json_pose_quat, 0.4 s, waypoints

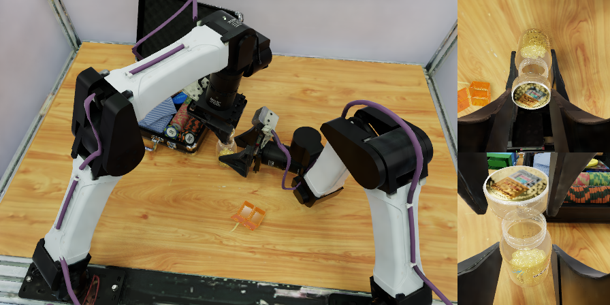R 334 25 56, 27 96 -2, 96 -27 -2, 50. L 334 30 129, 6 20 -98, 95 -31 -1, 39. Camera -110 -17 719, 55 5 -84, 10 -99 0
{"right": {"position": [0.334, 0.025, 0.056], "rotation": [0.430, -0.573, -0.425, -0.553], "gripper": 0.050}, "left": {"position": [0.334, 0.030, 0.129], "rotation": [0.065, -0.806, -0.582, -0.083], "gripper": 0.039}}

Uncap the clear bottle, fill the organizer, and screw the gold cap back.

{"right": {"gripper": 0.007}, "left": {"position": [0.306, 0.057, 0.142], "rotation": [0.022, -0.865, -0.479, -0.148], "gripper": 0.000}}
